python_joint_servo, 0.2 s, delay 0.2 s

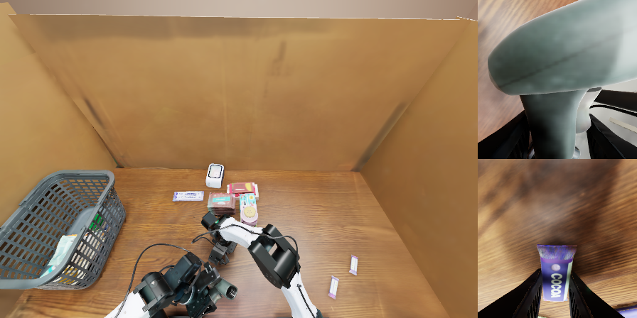R joints 48 124 85 -51 9 -105, 292 30 15, 15 -8 -99, 48 88 0, 25. L joints -42 43 29 -52 27 0, 70 77 118, -4 -57 -82, -73 -55 41, 49. Camera -45 -14 913, 71 0 -71, 1 -100 1
right.servo_j([0.833, 2.162, 1.491, -0.896, 0.164, -1.829])
right.gripper.move(0.025)
left.servo_j([-0.733, 0.751, 0.499, -0.911, 0.468, 0.007])
left.gripper.move(0.049)

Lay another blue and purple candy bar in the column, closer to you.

right.servo_j([0.822, 2.106, 1.605, -1.024, 0.129, -1.801])
right.gripper.move(0.019)
left.gripper.move(0.043)
